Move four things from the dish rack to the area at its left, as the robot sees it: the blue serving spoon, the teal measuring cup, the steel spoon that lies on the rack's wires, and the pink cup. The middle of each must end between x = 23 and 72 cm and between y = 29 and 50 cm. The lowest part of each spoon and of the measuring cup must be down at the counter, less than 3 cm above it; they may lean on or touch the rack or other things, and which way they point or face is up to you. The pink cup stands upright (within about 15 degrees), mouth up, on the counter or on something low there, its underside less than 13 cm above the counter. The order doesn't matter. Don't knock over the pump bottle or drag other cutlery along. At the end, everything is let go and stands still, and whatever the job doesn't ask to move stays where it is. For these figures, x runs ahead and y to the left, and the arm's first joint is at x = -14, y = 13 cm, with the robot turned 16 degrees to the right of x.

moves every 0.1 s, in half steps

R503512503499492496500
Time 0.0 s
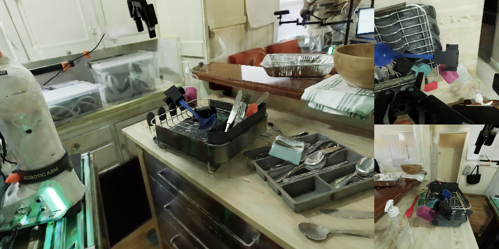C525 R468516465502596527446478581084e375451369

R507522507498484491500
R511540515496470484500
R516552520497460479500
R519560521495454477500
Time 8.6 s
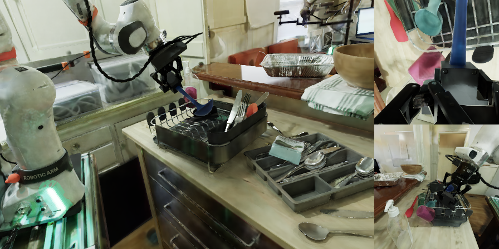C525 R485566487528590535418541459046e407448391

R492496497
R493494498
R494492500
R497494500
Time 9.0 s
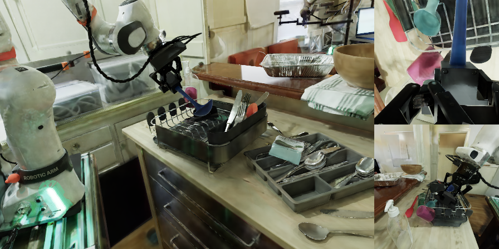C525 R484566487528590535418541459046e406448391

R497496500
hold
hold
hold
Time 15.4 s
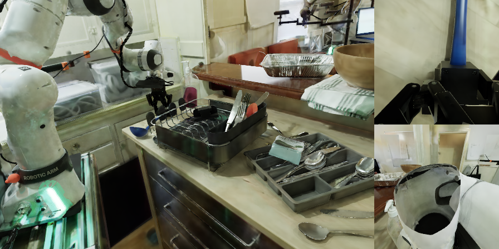C525 R458613527496600491408500539046e428480440

hold
hold
hold
R500500500500500500539
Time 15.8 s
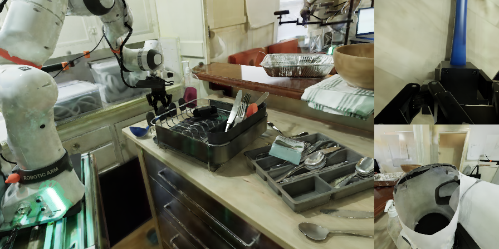C525 R458613527496599491408500539046e428480440

R500498500500500500539
R500498500500500500539
R499500499500500500531
R499478499500500500521
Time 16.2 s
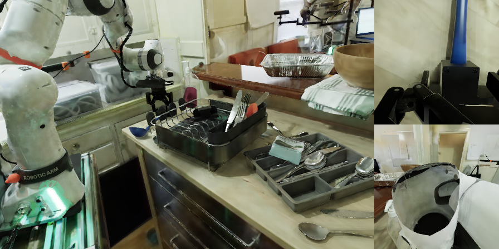C525 R458613527496600491408500539077e428480440

R497456497500500500512
R508424488505500487500
R518400478508498476500
R526406460513498464500
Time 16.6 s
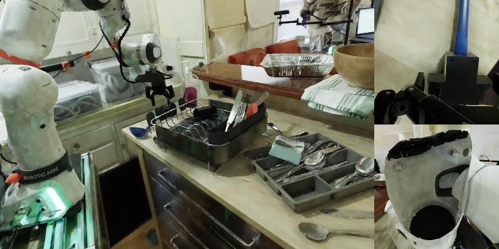C525 R461604528503600492408506539084e426476437

R531420448515498454500
R531440442518498451500
R527454440519498450500
R524462446522498453500
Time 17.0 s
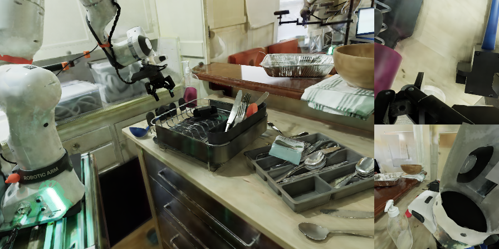C525 R469595523530595499412528539084e418466431

R521464448522498453500
R519464453525498456500
R517464457526498457500
R517466460527500459500
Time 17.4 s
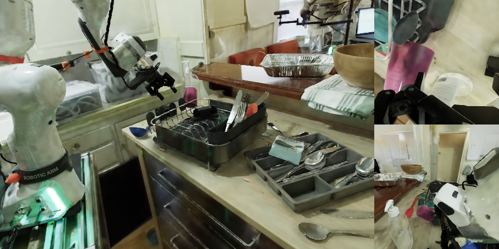C525 R476589518556583508423548543084e412462428

R517468463529500460500
R518470467533502465500
R517472468534502472500
R510480469525504483500
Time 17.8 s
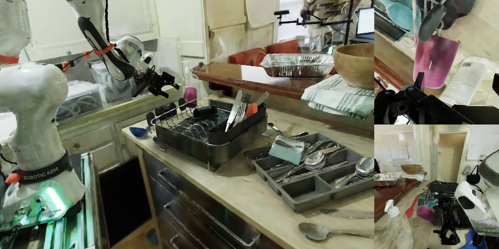C525 R482584515572567520435555552084e408460426

R508484471525504488500
R505486473524502494500
R504488475524500497500
R501492475521500499500
